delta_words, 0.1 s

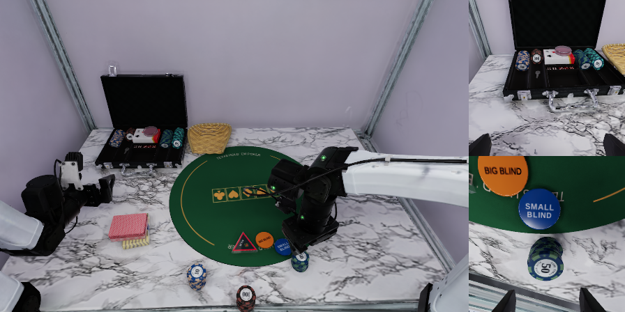R 169 552 326, 1 100 0, 89 -1 46, 51. L -391 541 527, 7 23 97, 100 -3 -7, 95. Camera 637, 1 65 76, 100 -1 0

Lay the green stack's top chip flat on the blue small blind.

R down 12 near 2 tipaway 0 close 1 L right 0
